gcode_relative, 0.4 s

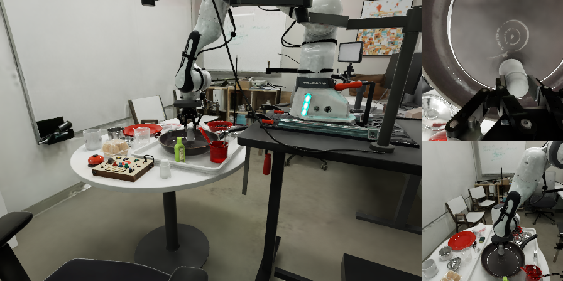R 573 -90 83, -1 -1 -100, 94 33 -1, 37. Camera -16 935 430, 39 -86 -33, -91 -42 0

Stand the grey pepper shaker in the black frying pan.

G91 G1 X-0.2 Y0.5 Z-10.7 A0.0 B0.0 C0.0 S0.2
